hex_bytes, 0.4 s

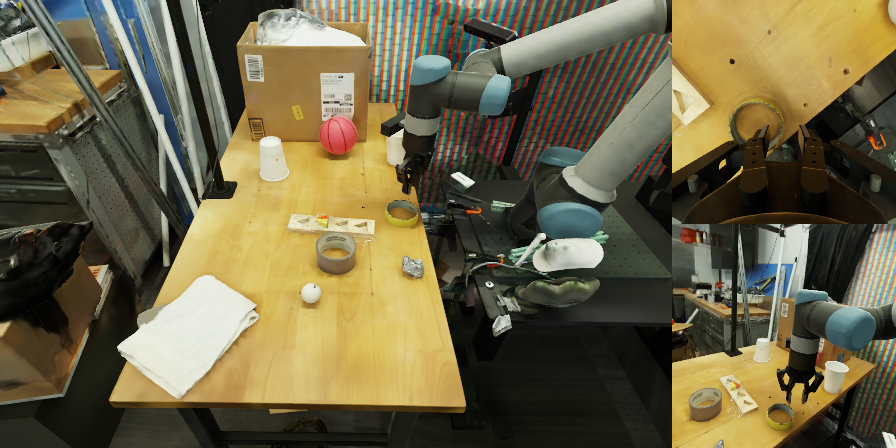R 190 548 770, 0 100 1, 68 -1 73, 34. Camera 627, 0 66 75, 100 0 0

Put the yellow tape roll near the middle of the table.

8028037F780080080099C
